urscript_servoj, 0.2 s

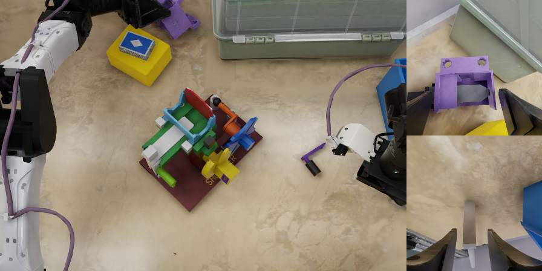R joints -4 85 49 -54 6 -61, 208 -359 56, -4 -10 -99, 85 -53 2, 41. L joints -5 151 121 10 57 -11, 617 113 90, 44 -87 -21, -74 -48 47, 90. Camera 1 1 849, 38 1 -93, 0 -100 -1
servoj([-0.0692, 1.4911, 0.8572, -0.9432, 0.0975, -1.0601]) # right
rq_move(138) # right
servoj([-0.0802, 2.6430, 2.1179, 0.1683, 0.9944, -0.1893]) # left
rq_move(1) # left

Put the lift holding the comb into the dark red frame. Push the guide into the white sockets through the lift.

servoj([-0.0774, 1.4973, 0.8440, -0.9397, 0.0918, -1.0771]) # right
rq_move(136) # right
servoj([-0.0890, 2.6540, 2.1216, 0.1808, 0.9778, -0.2097]) # left
rq_move(0) # left
